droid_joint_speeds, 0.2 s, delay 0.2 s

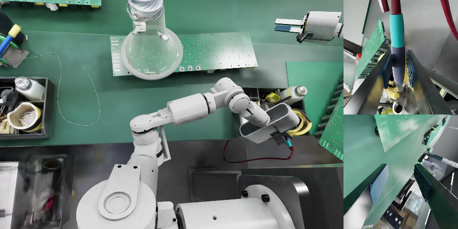R joints -7 66 -22 -62 -11 -20 -12, 615 -179 172, 44 75 -49, -5 57 82, 40. L joints 48 99 -14 -74 105 -47 -74, 184 -159 116, -23 -80 -55, -32 60 -73, 19. Camera 94 369 809, 25 -16 -96, -5 -99 15

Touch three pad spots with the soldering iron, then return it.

[0.00, 0.00, 0.00, 0.00, 0.00, 0.00, 0.00, 0.58, -0.02, -0.06, 0.09, -0.42, 0.29, -0.04, -0.50, 1.00]
